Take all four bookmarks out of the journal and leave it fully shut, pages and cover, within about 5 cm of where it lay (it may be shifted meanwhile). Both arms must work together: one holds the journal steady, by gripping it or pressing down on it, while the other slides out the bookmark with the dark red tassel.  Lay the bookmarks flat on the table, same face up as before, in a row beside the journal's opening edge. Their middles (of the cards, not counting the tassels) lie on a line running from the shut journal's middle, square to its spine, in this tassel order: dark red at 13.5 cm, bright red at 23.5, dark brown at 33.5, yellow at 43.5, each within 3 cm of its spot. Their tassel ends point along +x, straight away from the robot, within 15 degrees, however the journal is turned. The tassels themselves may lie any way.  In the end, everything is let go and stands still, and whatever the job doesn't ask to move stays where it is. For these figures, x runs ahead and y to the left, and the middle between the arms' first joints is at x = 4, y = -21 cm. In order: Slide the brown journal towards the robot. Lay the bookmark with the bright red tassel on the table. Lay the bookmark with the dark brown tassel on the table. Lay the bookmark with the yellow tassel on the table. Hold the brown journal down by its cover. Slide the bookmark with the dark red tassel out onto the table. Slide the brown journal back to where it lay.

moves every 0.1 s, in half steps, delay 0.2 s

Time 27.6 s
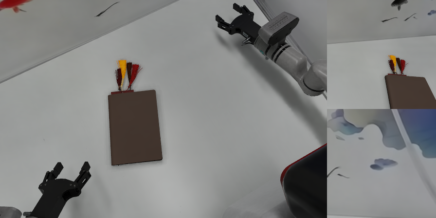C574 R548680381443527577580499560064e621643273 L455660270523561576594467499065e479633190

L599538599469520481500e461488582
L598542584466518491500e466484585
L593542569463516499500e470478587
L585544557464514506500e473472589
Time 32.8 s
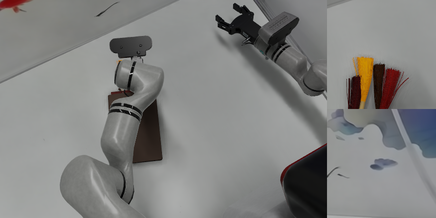C574 R548680381443527577580499560064e621643273 L485701332496594534599500511029e478614252

L499508497
L499508497
L499508497
L499508497
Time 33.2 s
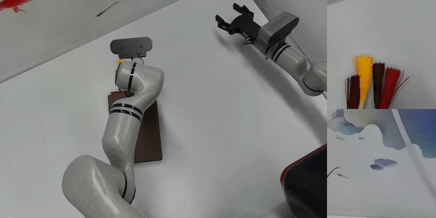C574 R548680381443527577580499560064e621643273 L485702332496594534599500511028e479614252

L500500500
L500500500500500500500
hold
hold
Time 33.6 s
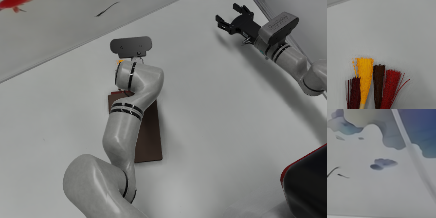C574 R548680381443527577580499560064e621643273 L484702332496594535599500511027e479614253

L498482499
L498462499
L486472496
L476490493
